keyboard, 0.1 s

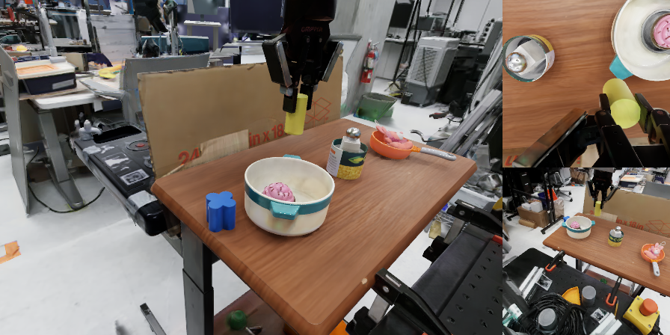R 79 122 439, 2 100 -3, -79 0 -61, 30. Camera 264, 3 48 88, 100 -6 0

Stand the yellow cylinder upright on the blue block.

> a10 r1 s11 x30
